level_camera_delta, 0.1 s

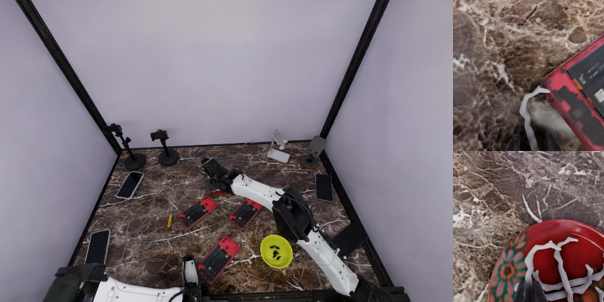R -98 780 540, -34 75 57, 85 -1 52, 5. L -135 811 127, -10 89 45, 98 0 22, 25. Camera 826, -2 73 68, 100 3 0

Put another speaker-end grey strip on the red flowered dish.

R498498501501499501495 L500500502501500500499
